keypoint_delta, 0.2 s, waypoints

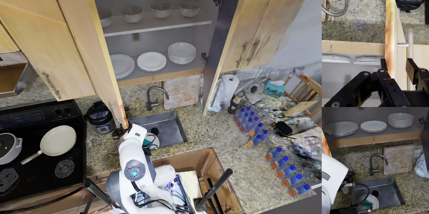R -175 713 470, -26 49 83, -95 4 -32, 34. Camera 1596, 0 77 63, 100 0 0

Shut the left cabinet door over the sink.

R448511503499469512505465520
